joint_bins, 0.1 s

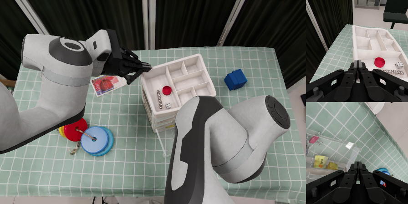R joints -37 -38 50 -164 62 117 55, 308 -120 175, -5 40 -91, -71 63 31, 1. L joints -26 -2 13 -138 -84 136 79, 521 24 263, 29 -77 -56, -94 -35 0, 1. Camera 168 -31 847, 38 3 -93, 9 -100 1

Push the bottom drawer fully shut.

124 135 139 120 147 138 134 1 128 128 128 128 128 128 128 0
